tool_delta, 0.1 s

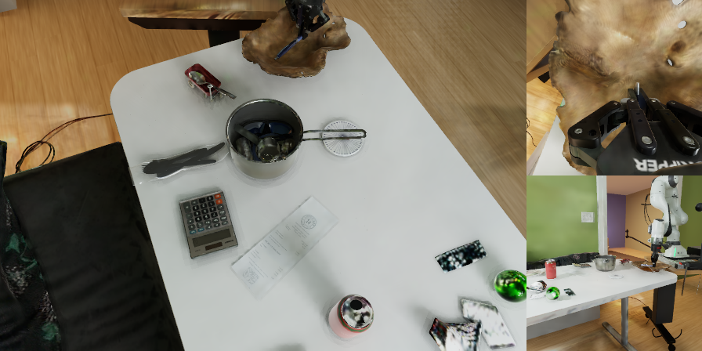R 118 777 851, -4 100 -3, 76 1 -65, 10. Camera 823, 1 89 46, 100 -1 0

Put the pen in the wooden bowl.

R501502507499500503490
